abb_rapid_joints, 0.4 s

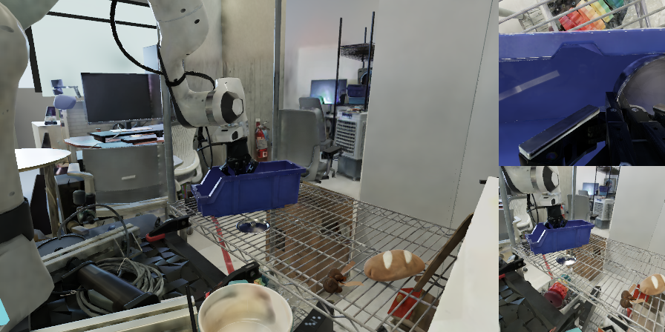R joints 25 43 0 -104 -10 151 140, 608 271 36, 11 -4 -99, 95 -29 11, 4. Camera 73 -496 352, 57 78 -25, 80 -59 0
MoveAbsJ [25.0,42.8,-0.1,-103.9,-10.0,151.1,140.4], vmax, fine, tool0;
g_MoveTo 4.4;

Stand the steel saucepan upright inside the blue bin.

MoveAbsJ [25.5,47.3,-0.8,-102.3,-10.1,155.6,141.0], vmax, fine, tool0;
g_MoveTo 0.0;
